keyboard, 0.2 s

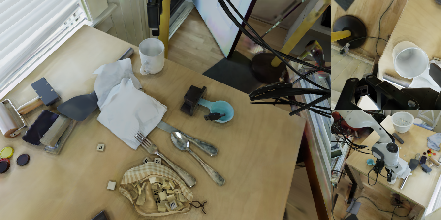R -22 373 473, 2 100 1, -8 2 -100, 89. Camera 535, 0 89 45, 100 0 0

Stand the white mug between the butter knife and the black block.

> a4 f3 w1
